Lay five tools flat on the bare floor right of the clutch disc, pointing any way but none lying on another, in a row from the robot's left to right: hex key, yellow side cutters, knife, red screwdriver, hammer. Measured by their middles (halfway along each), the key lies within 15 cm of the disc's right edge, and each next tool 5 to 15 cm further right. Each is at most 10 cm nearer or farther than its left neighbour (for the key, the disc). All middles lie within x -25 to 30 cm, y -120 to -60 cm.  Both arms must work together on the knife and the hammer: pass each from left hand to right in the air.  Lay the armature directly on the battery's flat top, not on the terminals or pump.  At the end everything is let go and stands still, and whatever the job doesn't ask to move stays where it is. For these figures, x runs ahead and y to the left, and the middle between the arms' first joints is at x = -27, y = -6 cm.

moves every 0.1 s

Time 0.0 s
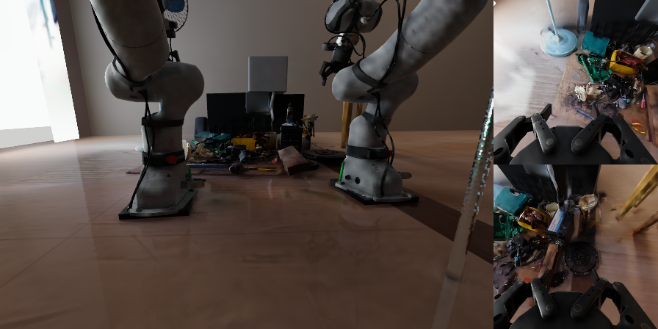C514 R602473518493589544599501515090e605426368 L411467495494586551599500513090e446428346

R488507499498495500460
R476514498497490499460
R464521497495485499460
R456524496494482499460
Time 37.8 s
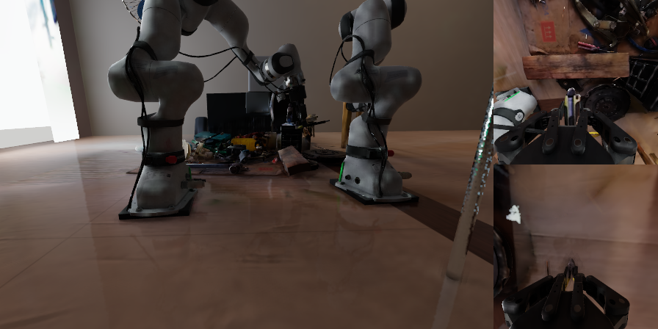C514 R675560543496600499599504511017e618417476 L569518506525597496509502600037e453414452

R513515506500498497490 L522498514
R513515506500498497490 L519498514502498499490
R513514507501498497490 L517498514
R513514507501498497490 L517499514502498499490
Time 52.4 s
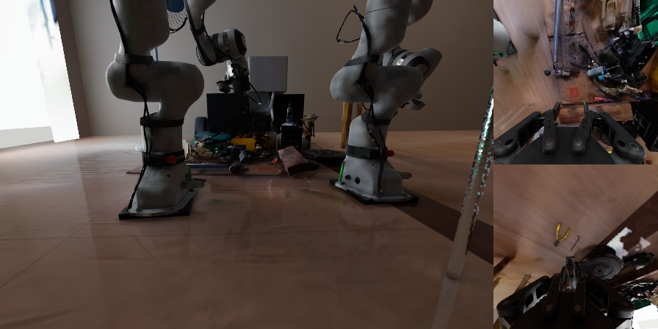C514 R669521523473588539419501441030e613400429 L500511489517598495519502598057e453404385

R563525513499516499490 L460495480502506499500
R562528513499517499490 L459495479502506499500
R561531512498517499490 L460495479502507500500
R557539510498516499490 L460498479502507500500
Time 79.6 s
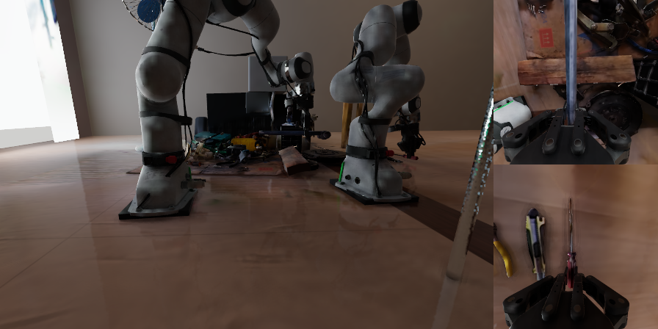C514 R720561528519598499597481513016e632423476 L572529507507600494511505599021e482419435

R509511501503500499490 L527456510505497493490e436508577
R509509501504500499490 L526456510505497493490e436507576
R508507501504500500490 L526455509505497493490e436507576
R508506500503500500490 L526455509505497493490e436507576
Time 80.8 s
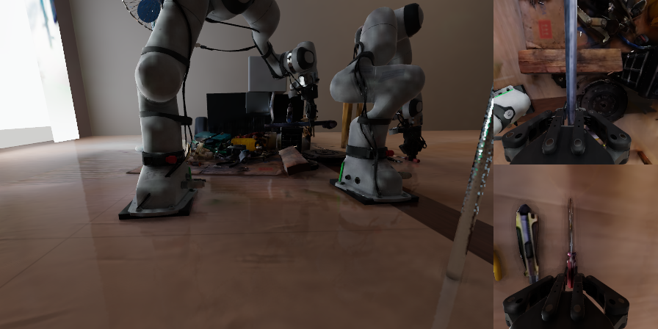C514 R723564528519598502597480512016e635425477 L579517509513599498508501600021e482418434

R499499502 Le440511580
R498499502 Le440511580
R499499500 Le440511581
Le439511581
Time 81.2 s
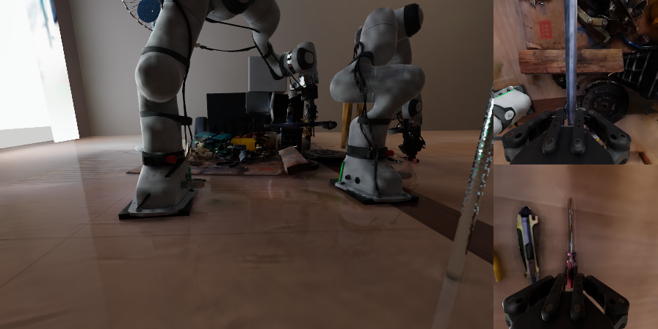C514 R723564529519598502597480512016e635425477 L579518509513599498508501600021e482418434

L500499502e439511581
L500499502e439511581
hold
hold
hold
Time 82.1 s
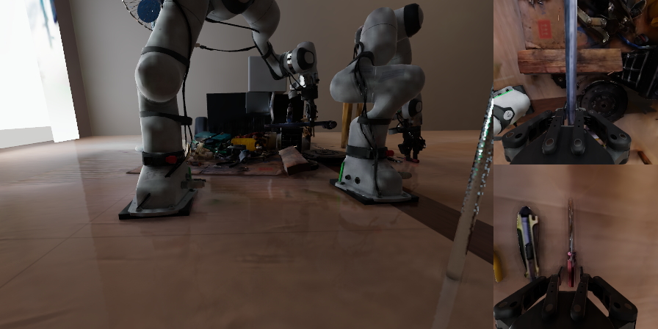C514 R723564529519598502597480512044e634425477 L579518509513599499508500600021e482417434

R496481499500500500512
R492465498
R485446497497506501500
R476433494495512502500
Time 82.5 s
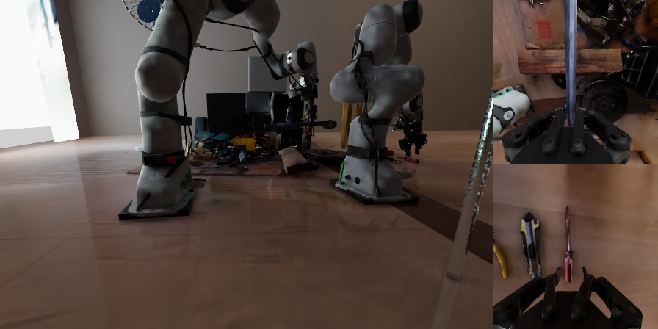C514 R723555529520598502598480510051e631421475 L579518509513599499508500600021e482417434

R466429491492519503500
R460430489490522503500
R457440486490523503500
R458448484490523503500
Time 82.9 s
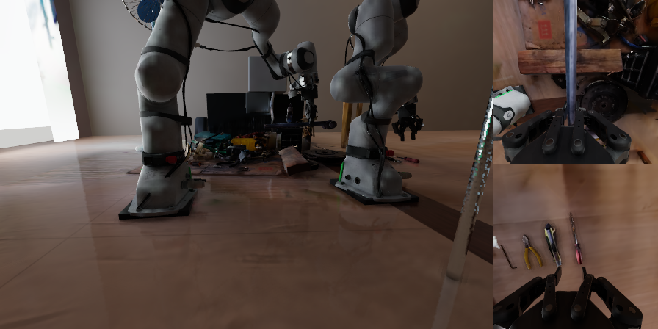C514 R711536529514599492598485490051e622412467 L579518509513599499508500600021e482417434

R461459483490522502500
R464465483490521502500
R465471483490520501500
R464473484490519501500
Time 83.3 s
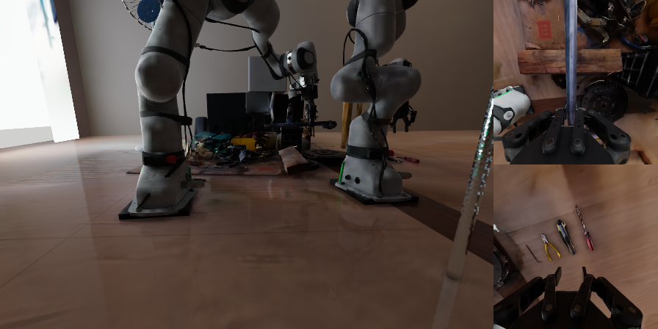C514 R698526526506598483595490471051e617408461 L579518509513599499509500600021e482417434

R463476484491519501500
R461477483491519501500
R461479483491519501500
R459480482492519501500
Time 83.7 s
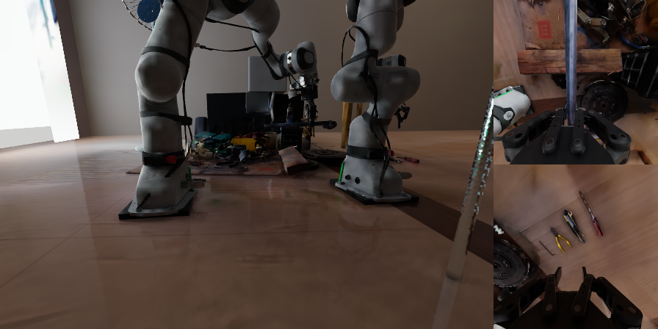C514 R686521523497597476589491455051e615406458 L579518509513599499509500600021e482417434

R458482483492519502500
R455483483493519502500
R453484483494520503500
R450485484495521504500
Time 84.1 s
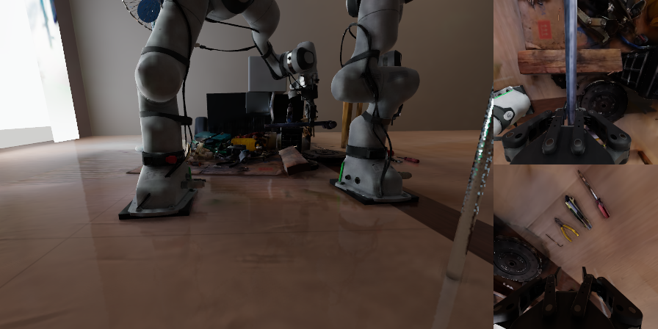C514 R674517520489595471580491441051e613404454 L579518509513599499509500600021e482417434

R449485484496521505500
R449485484496521505500
R450485484496521505500
R449485484496521505500
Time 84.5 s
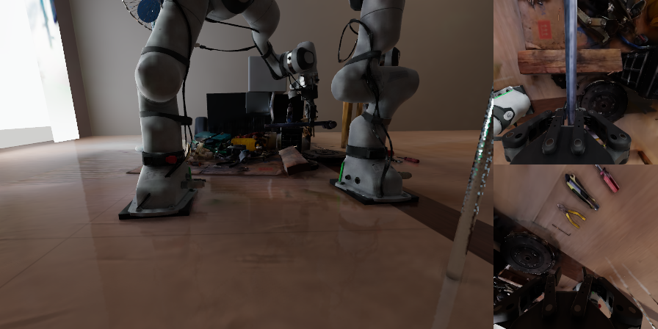C514 R659514518477593471567494426051e613402448 L579518509513599499509500600021e482417434

R449485484496521505500
R449484484496520505500
R449484484496520505500
R449484484497521505500
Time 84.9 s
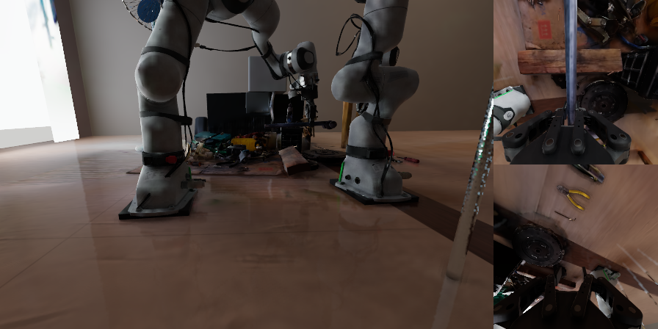C514 R647511516467590473555496416051e612401441 L579518509513599499509500600021e482417434

R449485484497521505500
R449485483497521506500
R449485482497521506500
R449484482497521506500
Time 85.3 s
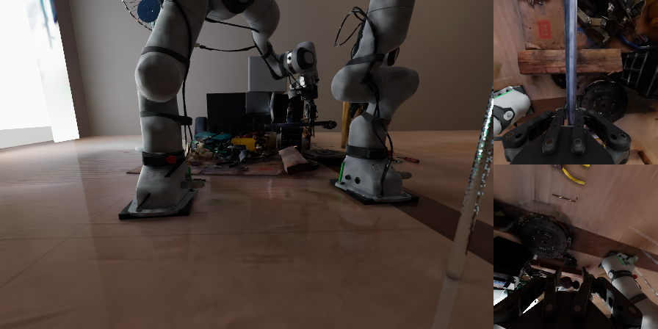C514 R633507514455587480538498407051e611400432 L579518509513599499509500600021e482417434

R450485483498521505500
R450485483499521505500
R451488484499521505500
R452491485500522504500
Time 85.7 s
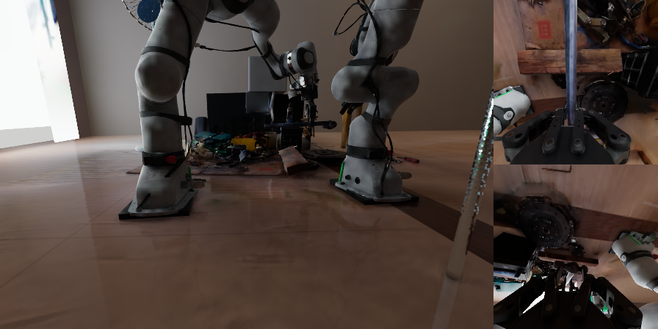C514 R616503511444582489518499402051e610401418 L579518509513599499509500600021e482417434

R453497486500522504500
R454503487500523504500
R456512488500520503500
R459519488500518502500
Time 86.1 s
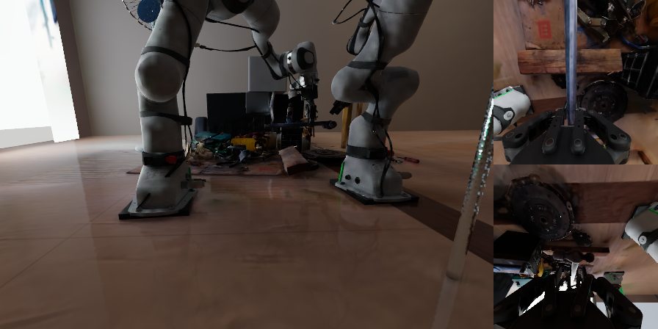C514 R602504509438579501500501400051e609403405 L579518509513599499509500600021e482417434

R473516490500513501500
R478519492499509499500
R483518495499506499500
R483519497498504498500
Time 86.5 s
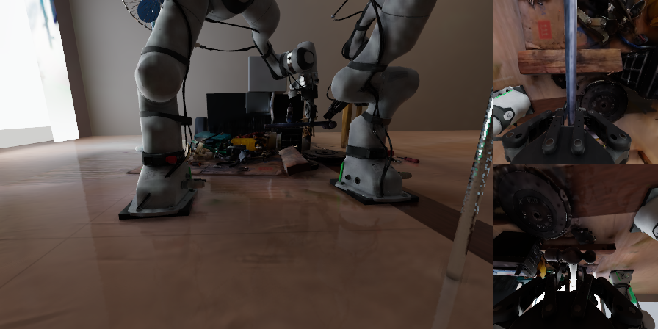C514 R594509508437577506493502400051e608404401 L579518509513599499509500600021e482417434

R487515497498503498500
R488514498498502498500
R490513499498502498500
R491513500498502498500
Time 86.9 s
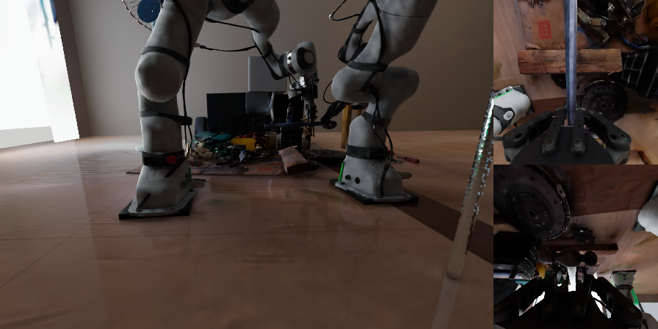C514 R591513508437577506492502400051e608404401 L579518509513599499509500600021e482417434

R491513500498502498500
R492513500498502498500
R494511500498501498500
R495511500
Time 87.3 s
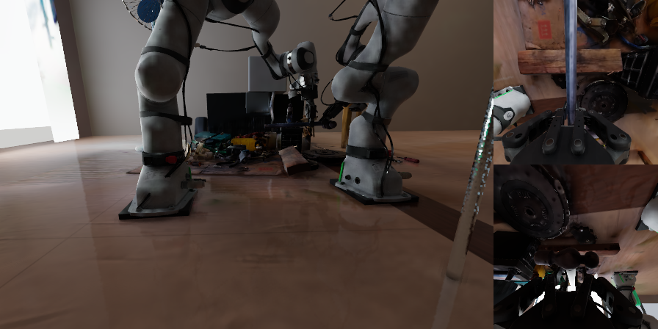C514 R589515508437577507492502400051e608404401 L579518509513599499509500600021e482417434

R495511500
R495512501
R497511500
R498510500
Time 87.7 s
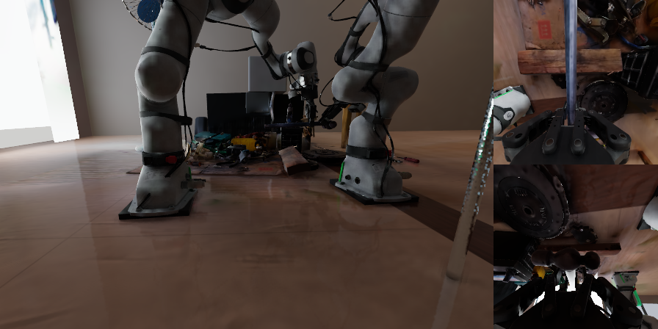C514 R587516508437577507492502400051e609404402 L579518509513599499509500600021e482417434

R500508500
R500507501
R500507501
R500507501
R500506501
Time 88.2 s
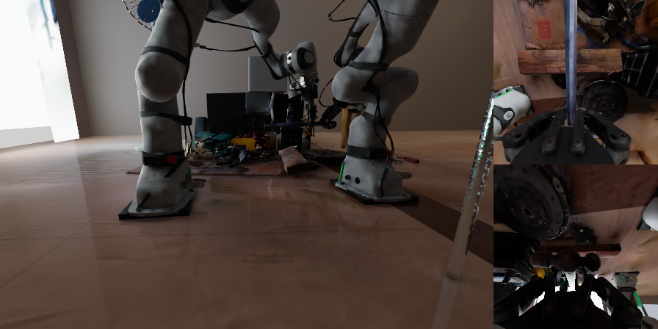C514 R587517508438578506492501400051e608404402 L579518509513599499509500600021e482417434

R500505500
R500502500
hold
R500498501
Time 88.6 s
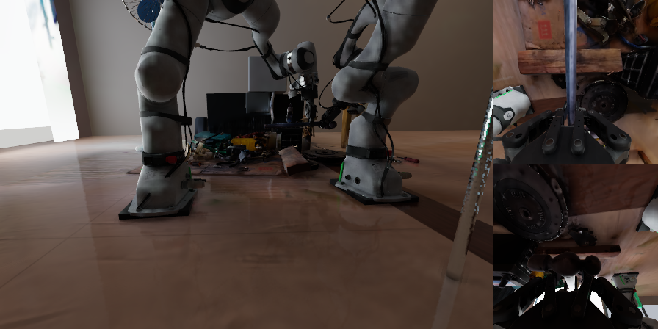C514 R587518507439579505492500400051e608403404 L579518509513599499509500600021e482417434

R500497501
R500497501
R500497501
R500497501
R500498501
R500498501
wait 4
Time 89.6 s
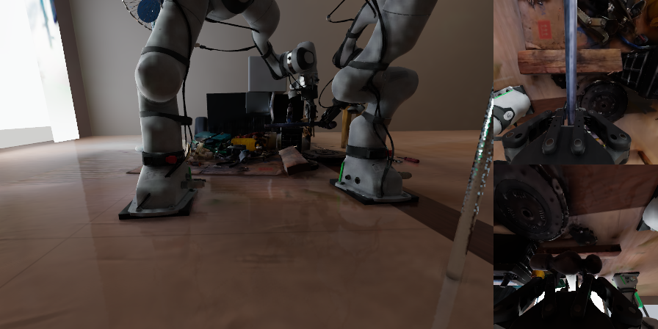C514 R587518508439579506491500400051e608403404 L579518509513599499509500600021e482417434

R499499499500500500460
R499499499500500500460
R500499499500500500460
R500499499500500500467
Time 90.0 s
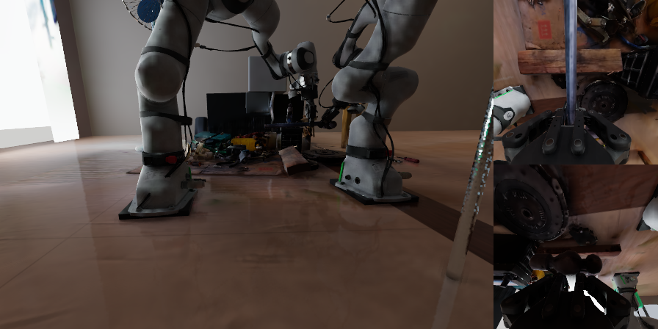C514 R587518508439579506491500400021e608403404 L579518509513599499509500600021e482417434

R500499499500500500479
R500499499500500500479
R500499499500500500479
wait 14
L501500500500500500536
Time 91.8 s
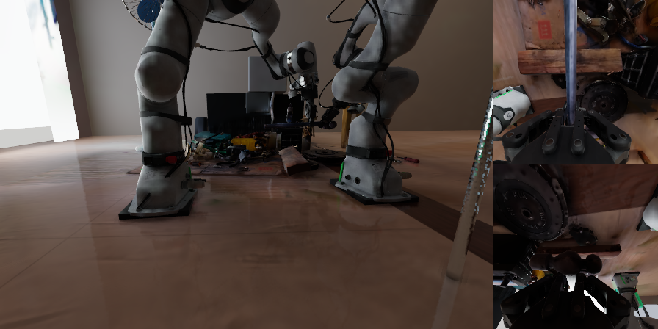C514 R587518508439579506491500400021e608403404 L579518509513599499509500600021e481417434

L501499500500500500536
L501499500500500500536
L498502498499500501524e504501496
R501497501 L493493497499500501511e502498492
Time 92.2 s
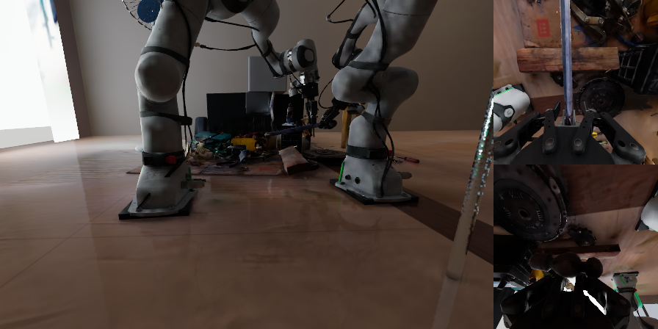C514 R587518507439579505491499400021e608403404 L580515510515599500508499600057e481417434

R501496503 L490480496
R501496503 L490476496
R511496503 L482468494498501502500
R520497503 L474466495498501503500e489488483
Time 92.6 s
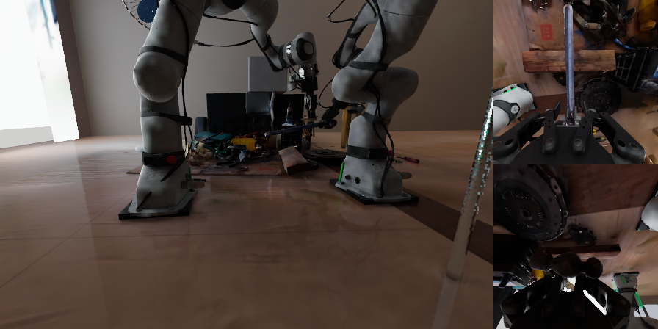C514 R587518507439579505491500400021e608403403 L578509510514599500508498600057e480415431

R528498503 L467465495498502504500e487486481
R524498503 L474475495499502503500
R527499503 L470484491499502503500
R529500504 L462493489498502504500
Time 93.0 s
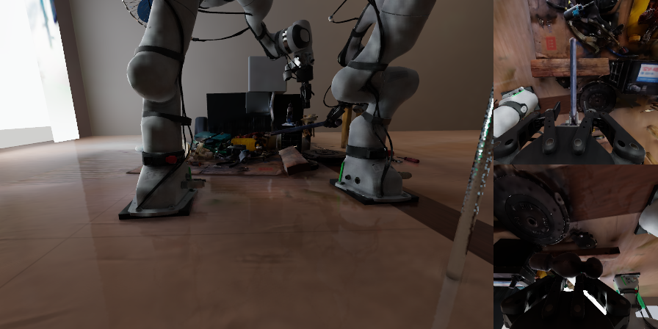C514 R594517508439579507489501401021e608403403 L571497510512599501509498600057e475411426

R533502504 L451498489498502506500
R536504505 L443501489499503507500
R538506505 L440503487499503507500
R539507505498497501490 L440506485499503506500
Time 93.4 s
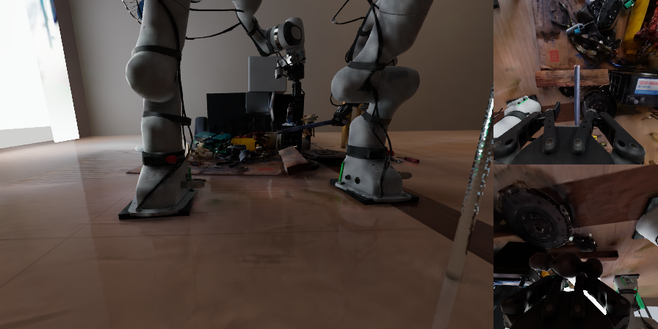C514 R603515508439579509488502401021e609403404 L558496509507600500511499599057e467407425

R539508505498497501490 L440509484499503506500
R540508506498497501490 L441511484499503506500
R539509505497497501490 L442511485500503506500
R539509505497498500490 L443512485500503505500
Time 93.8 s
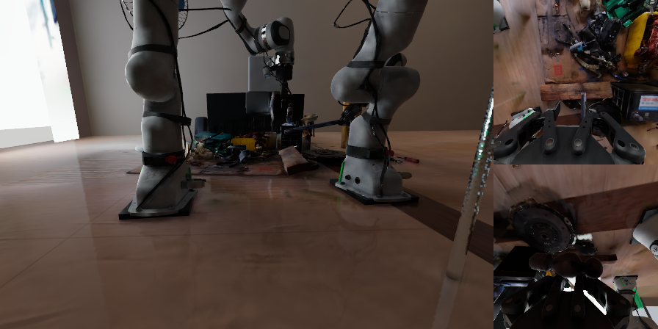C514 R612515509439578510488503401021e610402409 L542497506501600500513500599057e457403423

R539509505497498500490 L444512485500503505500
R539509504497498500490 L445512485501502505500
R539508504498500500490 L446512486501502504500
R540509504498503501490 L447512486501501504500e445497501
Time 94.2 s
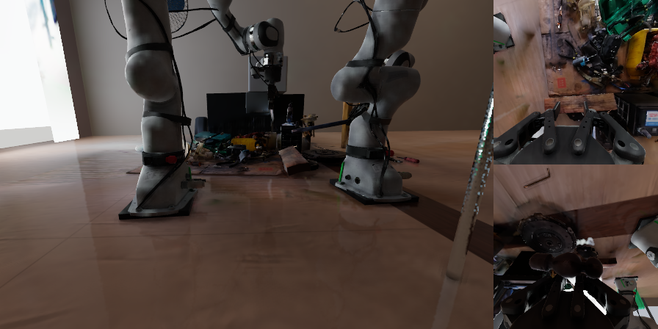C514 R622515510439579511485502401021e611401414 L526499504496600500517500599057e445401422

R539509503498505501490 L447512487501501504500e444499502
R539508503498506501490 L448512485501501504500
R538508503498506501490 L449512482500501504500
R537507504498506501490 L449511482500501504500
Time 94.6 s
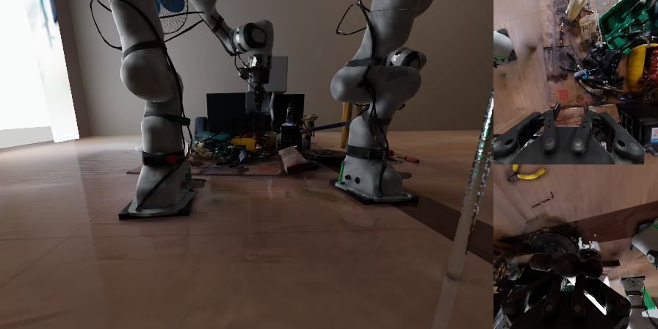C514 R633515510441579516477502403021e611401417 L512501503492600502518500598057e431401422

R536507505498506501490 L447511483500501505500
R536508506498507501490 L446511484500501505500
R536508507499507502490 L446511484501501505500
R536508508499508502490 L446510484501501505500
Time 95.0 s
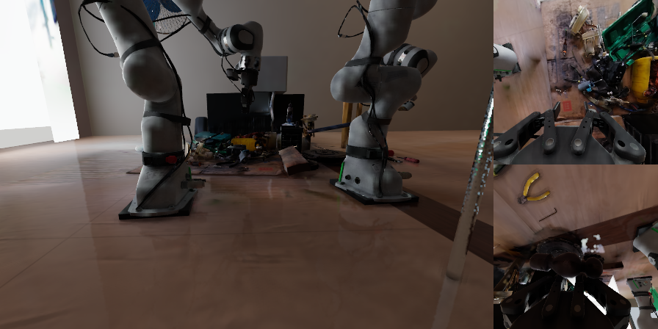C514 R642515510443580520469502405021e612400420 L497503501488599502520501598057e419402420

R536508509499509502490 L446510483502501505500
R536507510499509502490 L447509483502501505500
R536507510499509502490 L448511484502501505500
R537508510500509502490 L448513484502501506500e458515484
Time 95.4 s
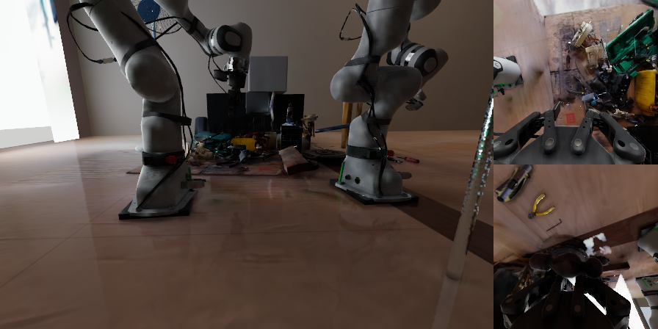C514 R652515511445580526459502409021e614400424 L482505498484599503522501598057e408405416

R537508510499509502490 L449514485502502506500e460516483
R537508510499508502490 L451519486502502506500
R538508509499508502490 L452523487502502505500
R538508510500508502490 L453527488501502505500
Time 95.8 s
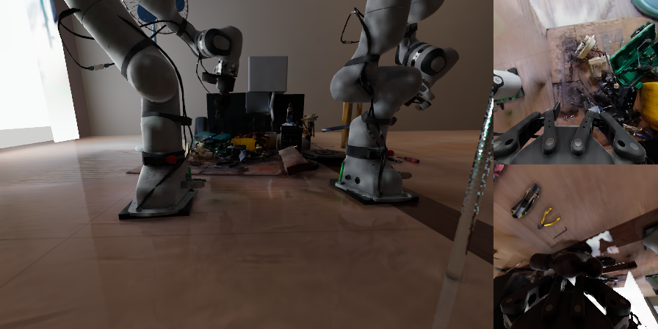C514 R661515512448579531450501413021e615400428 L468509497479598505523500597057e400408412

R538509509500508502490 L456532490501502505500
R539509509500508501490 L460536492501503505500
R539510509500508501490 L465539494502504505500
R539510509500508501490 L470544496502505505500
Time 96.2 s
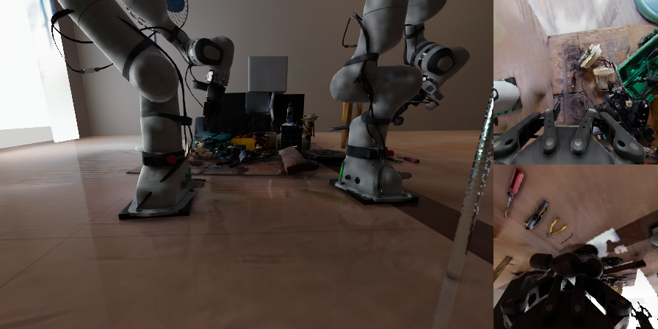C514 R671515513451579537442501419021e617401433 L456518496474596506523500597057e396410409

R539510509500508501490 L474547497502505505500
R539510508500508500490 L476549499501505505500
R540510508500508500490 L477551501501504506500
R541510508500508500490 L477553503501503508500
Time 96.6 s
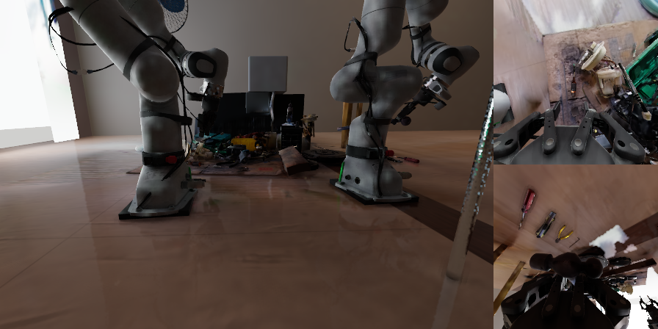C514 R680514514454579542434501425021e619402439 L450530496474596508526499596057e396410410

R540510508499508501490 L478552503501503509500
R545510509499510501490 L480549503501502509500e550479531
R550511510499512501490 L482545503501501508500e552481532
R555511510499513501490 L487533501501501507500
